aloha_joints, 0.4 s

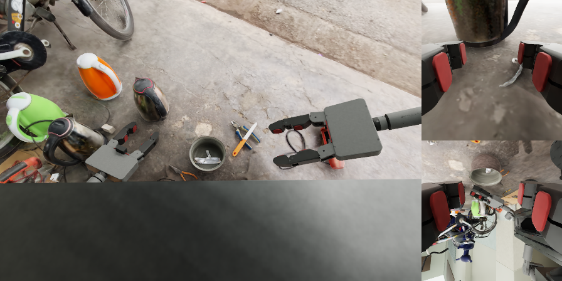R joints 150 -26 -13 72 -20 62 55, 424 -244 252, 1 85 -53, -100 1 1, 106. L joints -79 -92 71 -55 -112 43 139, 596 322 30, 85 -38 -36, -44 -89 -10, 106. Torso joints 10. Base. Camera 139 1 927, 41 -1 -91, -1 -100 0
[-1.381, -1.611, 1.246, -0.964, -1.952, 0.753, 2.422, 1.00, 2.610, -0.456, -0.231, 1.253, -0.342, 1.077, 0.960, 1.00, 0.010, 0.000, 0.000, 0.000]

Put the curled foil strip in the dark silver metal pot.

[-1.370, -1.642, 1.225, -0.984, -1.962, 0.727, 2.437, 1.00, 2.610, -0.456, -0.231, 1.253, -0.342, 1.077, 0.960, 1.00, 0.010, 0.000, 0.000, 0.000]
